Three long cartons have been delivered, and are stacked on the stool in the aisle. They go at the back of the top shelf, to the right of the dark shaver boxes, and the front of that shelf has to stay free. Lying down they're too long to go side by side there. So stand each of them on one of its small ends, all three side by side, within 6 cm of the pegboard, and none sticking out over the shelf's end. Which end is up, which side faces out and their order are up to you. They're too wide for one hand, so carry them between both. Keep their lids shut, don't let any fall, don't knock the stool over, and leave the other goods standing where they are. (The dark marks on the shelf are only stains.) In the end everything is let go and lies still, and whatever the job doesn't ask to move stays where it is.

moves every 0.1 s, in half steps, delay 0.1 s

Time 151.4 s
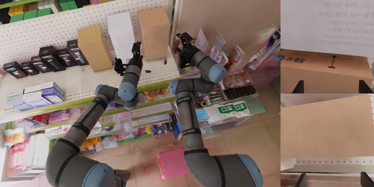C563 R531669416453519586496402520088 L482668406518519597496402520088

R501494496 L498498498
R502496498
hold
hold
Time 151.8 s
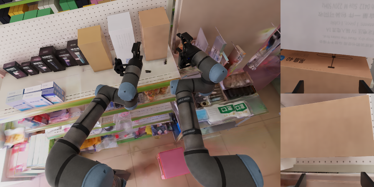C563 R532668416453519586496402519088 L482668406518518597496402519088

hold
hold
hold
hold
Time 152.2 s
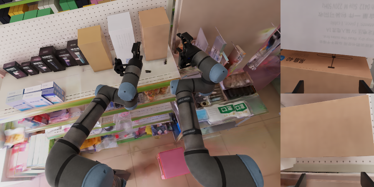C563 R532668415453519586496402520088 L482668406518519597496402519088

hold
hold
hold
hold
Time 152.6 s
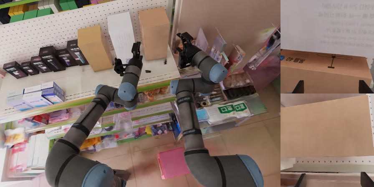C563 R532668415453519586496402519088 L482668406518518597496402519088

hold
hold
hold
hold
